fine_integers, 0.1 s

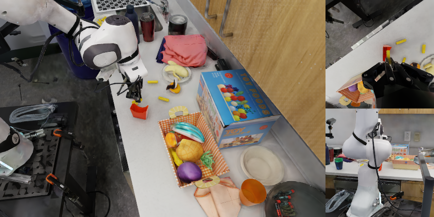R 511 127 124, 9 -2 -100, 37 93 1, 12. Camera 539 -469 800, 8 62 -78, 99 -12 0
51105,12681,12443,5715,29990,-126,1182

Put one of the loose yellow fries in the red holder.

51005,12574,8230,5733,30051,-167,0
